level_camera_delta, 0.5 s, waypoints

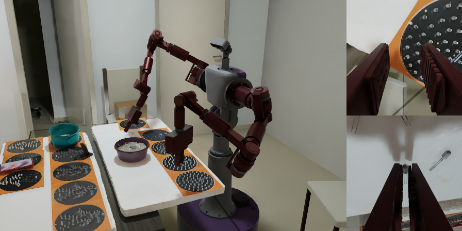R -308 794 1901, -48 84 -25, 26 -13 -96, 4. L 28 700 1290, 0 100 0, 56 0 83, 24. Camera 832, 0 34 94, 100 0 0

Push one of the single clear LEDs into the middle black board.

R595470451461538451496 L500500500500500500499
